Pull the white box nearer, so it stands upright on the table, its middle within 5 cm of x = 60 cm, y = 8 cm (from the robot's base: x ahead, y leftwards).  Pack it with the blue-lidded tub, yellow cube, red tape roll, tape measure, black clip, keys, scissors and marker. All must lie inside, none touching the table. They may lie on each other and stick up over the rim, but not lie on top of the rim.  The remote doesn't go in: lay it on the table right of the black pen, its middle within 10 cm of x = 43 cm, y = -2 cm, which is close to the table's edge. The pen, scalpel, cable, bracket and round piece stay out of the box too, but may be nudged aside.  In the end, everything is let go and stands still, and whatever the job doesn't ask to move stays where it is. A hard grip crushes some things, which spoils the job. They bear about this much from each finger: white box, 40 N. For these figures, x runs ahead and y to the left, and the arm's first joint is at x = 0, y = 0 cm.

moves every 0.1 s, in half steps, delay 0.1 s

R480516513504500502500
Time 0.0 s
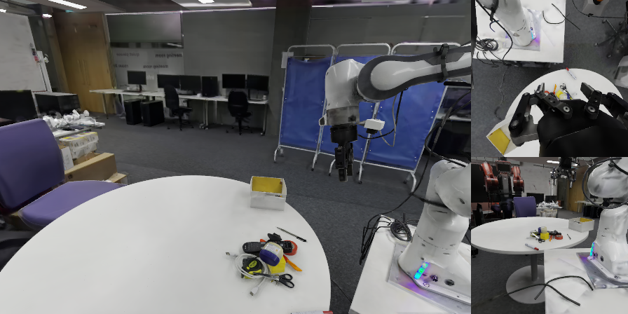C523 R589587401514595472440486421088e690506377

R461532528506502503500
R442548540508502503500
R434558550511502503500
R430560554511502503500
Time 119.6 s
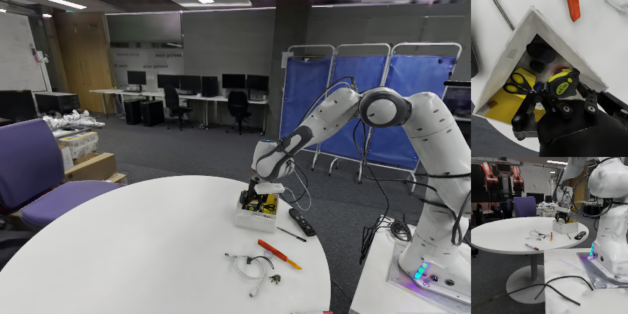C523 R525667471485599494410484459073e612532423

R493512498500494503514
R493506498498496504511
R493506498498496504511
R496506498500496503505
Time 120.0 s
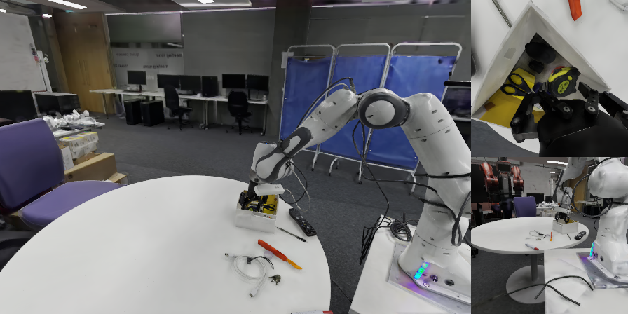C523 R525668471485599494410484459082e612533423

R497508497
R497508497
R499508496
R500504497
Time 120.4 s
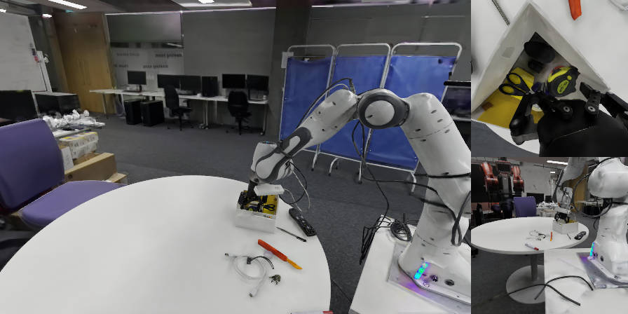C523 R524668471484599494411483457084e612533424

hold
hold
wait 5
R500450500
R500402500
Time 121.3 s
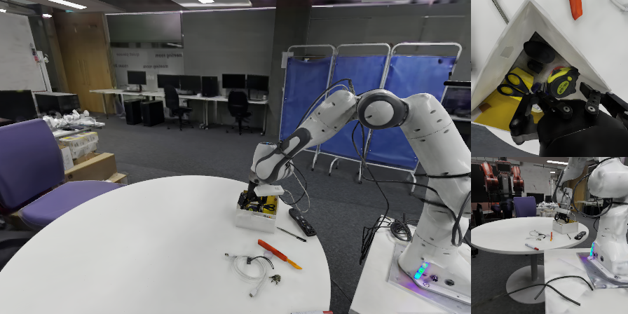C523 R524668471484598494411483457084e613532423

R505370487499506499500
R517354471496510496500
R532388441496526490500
R547432416496540487500
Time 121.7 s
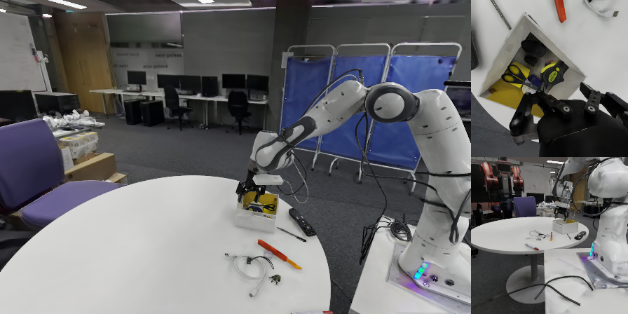C523 R521653471480598494411480459084e616527421

R554472396496548484500
R559494389496552484500
R555502395501554486460
R554502405502556487460
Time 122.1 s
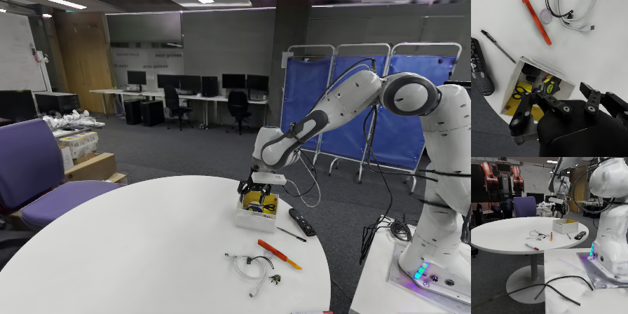C523 R524648457484598494404483480083e620521413

R551504407500556489463
R551506410502556490473
R549510412502556490483
R548514413502556490493
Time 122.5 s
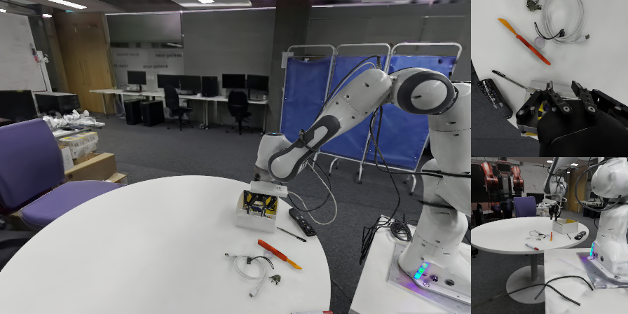C523 R528651440488599497401488509043e622518405

R545516413500554492500
R543518414502554493500
R543518417502554493500
R543518417503556492500
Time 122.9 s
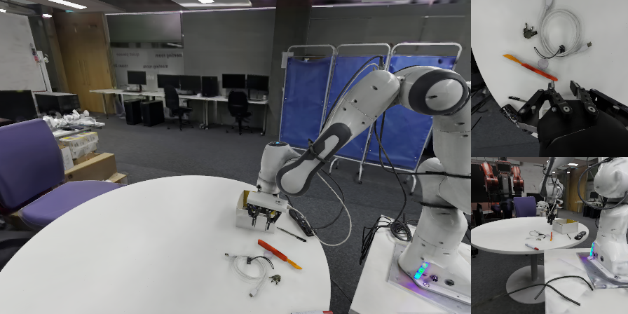C523 R532656426491600498406492534044e622517399

R542516415502556493500
R540516417502556493500
R539518418502554493500
R539518418502554493500
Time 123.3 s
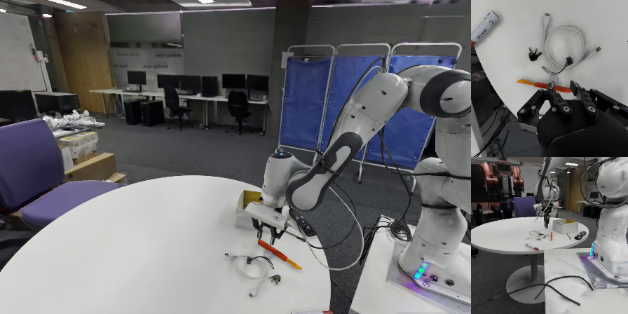C523 R536660412495600499418496557044e622517393

R534518425502552493500
R530518435502548493500
R526516449503542494500
R520512471502530496500
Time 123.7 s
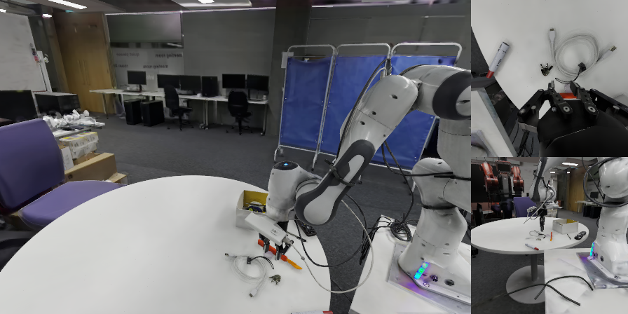C523 R539663401497600499431499572044e622517388

R517512477502526496500
R515510481503524497500
R514510479503522497500
R514510479503520497500
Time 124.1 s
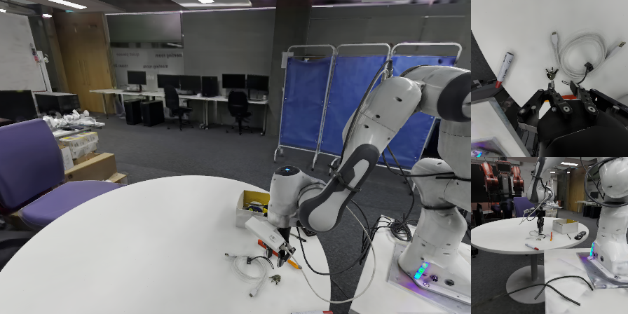C523 R540664396499600499440500580044e621517386

R512510481501518499500
R512508484501518499500
R512508486501518499500
R512508484501518499500
